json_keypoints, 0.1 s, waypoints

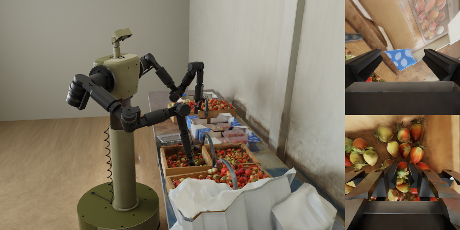R 550 -206 26, 25 0 -97, 27 -96 8, 21. L 398 415 118, -4 -1 -100, 1 -100 1, 78. Camera 951 -1611 857, -33 88 -34, 94 35 0
{"right": {"points": [520.0, -205.8, 141.8, 544.7, -186.9, 24.2, 555.6, -225.8, 27.2]}, "left": {"points": [402.9, 415.9, 237.9, 399.0, 366.4, 118.2, 398.0, 464.0, 117.7]}}

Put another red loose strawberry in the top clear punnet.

{"right": {"points": [516.8, -205.9, 161.4, 540.6, -187.3, 43.6, 551.6, -225.7, 46.5]}, "left": {"points": [401.6, 416.8, 236.3, 397.5, 367.4, 116.7, 396.5, 464.9, 116.2]}}
